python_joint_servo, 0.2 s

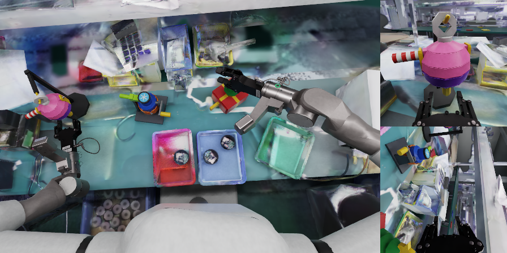R joints 90 69 -110 -113 -13 -11 -2, 463 -71 275, 52 81 -27, 16 22 96, 36. L joints -61 88 130 -110 -59 -56 56, 365 500 125, 95 30 -12, 30 -95 2, 50. Camera 138 3 855, 27 4 -96, 1 -100 -4
right.servo_j([1.578, 1.196, -1.916, -1.978, -0.235, -0.193, -0.038])
right.gripper.move(0.036)
left.servo_j([-1.061, 1.536, 2.266, -1.922, -1.034, -0.986, 0.969])
left.gripper.move(0.050)

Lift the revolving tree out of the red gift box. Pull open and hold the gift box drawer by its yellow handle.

right.servo_j([1.576, 1.237, -1.917, -2.013, -0.157, -0.170, -0.013])
right.gripper.move(0.070)
left.servo_j([-1.054, 1.601, 2.275, -1.944, -1.019, -0.962, 0.865])
left.gripper.move(0.035)
